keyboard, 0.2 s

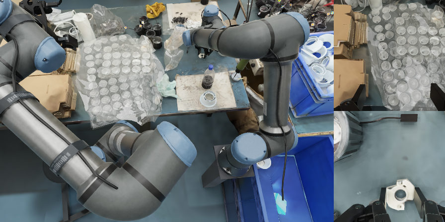R 215 950 897, 0 100 0, 76 0 -65, 40. L -389 531 534, -4 87 49, 100 0 10, 88. Camera 961, -1 89 46, 100 1 0

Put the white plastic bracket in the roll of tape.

R> r2 w1 x3
